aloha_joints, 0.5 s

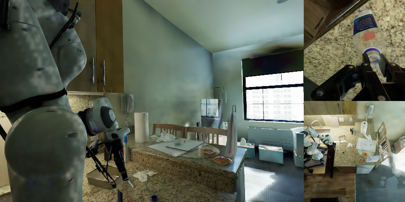R joints -20 -19 56 -168 -3 163 78, 330 145 180, 22 -18 -96, 62 78 -1, 23. Camera -120 -338 490, 81 59 1, 59 -81 -2
[-0.343, -0.324, 0.971, -2.935, -0.058, 2.839, 1.366, 0.26]

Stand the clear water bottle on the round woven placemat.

[-0.244, -0.353, 0.667, -2.739, -0.031, 2.647, 0.969, 0.25]
